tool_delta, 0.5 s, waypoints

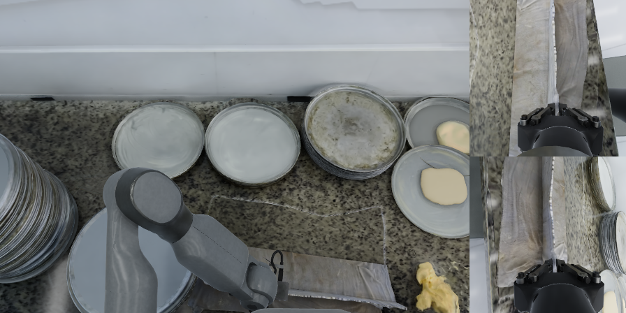R 432 1188 121, -15 69 71, 9 -71 70, 10. L 90 1165 164, 19 98 10, -11 12 -99, 9. Camera 1268, 0 89 46, 100 0 0

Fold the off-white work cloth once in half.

R500477497500500501495 L498524513496500499495
